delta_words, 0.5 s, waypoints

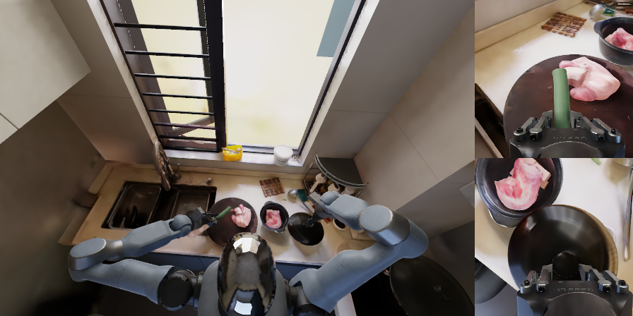R 431 1062 399, -4 100 1, 82 2 58, 41. L -94 1112 464, 53 71 45, 64 0 -76, 28. Camera 1433, 1 76 64, 100 -2 0

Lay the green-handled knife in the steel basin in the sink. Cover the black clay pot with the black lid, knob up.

R left 120 down 1 away 59 tipaway 1 tipright 1 close 21 L left 122 down 8 away 66 ccw 11 close 24
